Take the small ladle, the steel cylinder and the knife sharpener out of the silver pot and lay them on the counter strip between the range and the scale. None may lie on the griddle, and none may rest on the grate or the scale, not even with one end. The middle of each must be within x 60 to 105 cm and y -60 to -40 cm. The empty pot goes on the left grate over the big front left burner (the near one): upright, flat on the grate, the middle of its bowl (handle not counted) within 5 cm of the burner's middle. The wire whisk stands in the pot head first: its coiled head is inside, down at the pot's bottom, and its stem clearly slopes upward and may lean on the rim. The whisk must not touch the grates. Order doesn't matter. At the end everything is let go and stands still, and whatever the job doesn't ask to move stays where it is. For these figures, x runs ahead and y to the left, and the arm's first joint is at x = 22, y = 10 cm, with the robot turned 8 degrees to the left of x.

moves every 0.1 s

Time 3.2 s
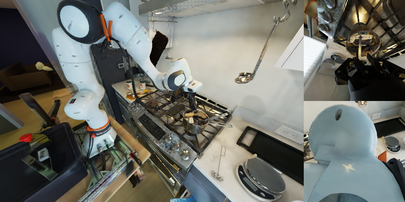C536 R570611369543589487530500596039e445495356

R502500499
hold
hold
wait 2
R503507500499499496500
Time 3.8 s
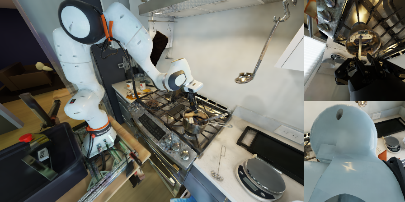C536 R570611369544589486530500596039e446496356

R507514499498499491500
R514525499497499487500
R511527501498499490500
R515531503499499490500
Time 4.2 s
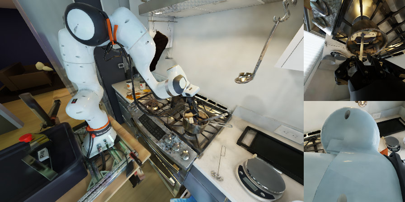C536 R573617367553583483529502596039e450498357

R516524505499499492500
R522525504500500494500
R525527502501500496500
R525525502
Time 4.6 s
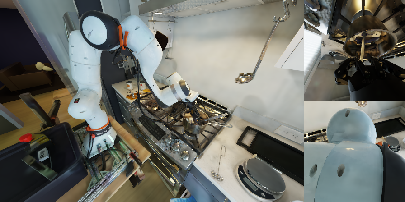C536 R577624366558579481529502596039e458502359

R523524502
R520521502
R518518503
R515514504
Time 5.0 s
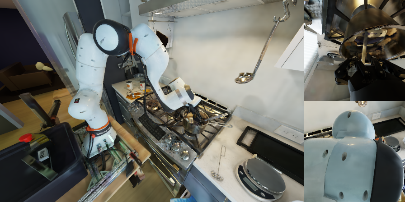C536 R583631364558579481530501595039e465507361

R513511504
R509506505
R506503505
R504500506
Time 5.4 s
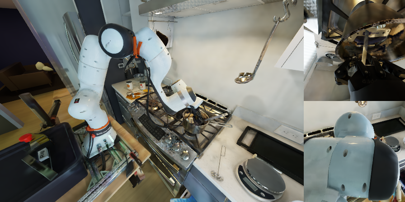C536 R585633364559579481530501595039e467510361

R502499506
R501499506
R501499505
R501500504501499500460
